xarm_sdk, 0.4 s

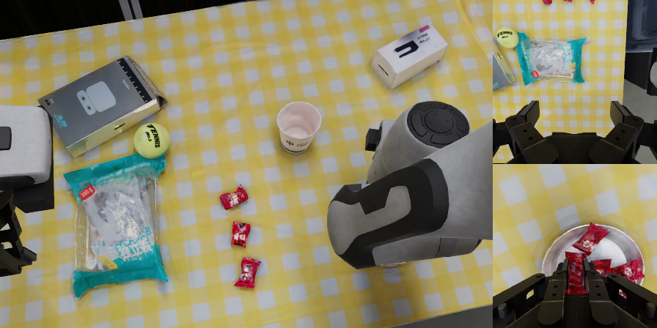R 359 -224 34, 0 0 -100, -30 -95 0, 16. L 332 252 321, 2 -2 -100, -100 -1 -1, 85. Camera 114 35 880, 40 -6 -91, -16 -99 0
right.set_servo_cartesian([358.6, -223.8, 34.1, 179.9, -0.3, -17.7])
right.set_gripper_position(156)
left.set_servo_cartesian([331.6, 252.3, 321.1, -179.1, -1.0, -89.7])
left.set_gripper_position(850)

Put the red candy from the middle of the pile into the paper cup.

right.set_servo_cartesian([395.9, -200.7, 117.6, 180.0, 0.2, -48.6])
right.set_gripper_position(0)
